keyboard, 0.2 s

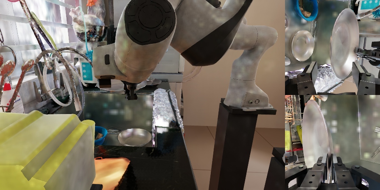R -57 163 804, -22 48 -85, 11 88 47, 6. L -46 130 551, -17 47 86, -9 -88 47, 50. Camera 296, 0 29 96, 100 0 0

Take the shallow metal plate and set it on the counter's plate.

R> r1 x6
